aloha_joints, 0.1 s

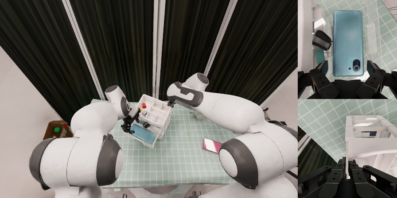R joints 8 2 4 -130 34 145 60, 561 -80 248, 21 37 -90, -88 48 -1, 5. L joints -27 0 22 -139 -23 129 87, 436 150 171, -17 -29 -94, -86 52 -1, 78. Camera -45 71 1073, 62 -2 -79, -3 -100 0
[-0.479, 0.000, 0.380, -2.432, -0.405, 2.246, 1.514, 0.92, 0.148, 0.033, 0.077, -2.275, 0.594, 2.537, 1.054, 0.06]

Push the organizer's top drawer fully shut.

[-0.472, -0.098, 0.385, -2.420, -0.333, 2.157, 1.445, 0.92, 0.147, 0.034, 0.076, -2.283, 0.585, 2.541, 1.077, 0.00]
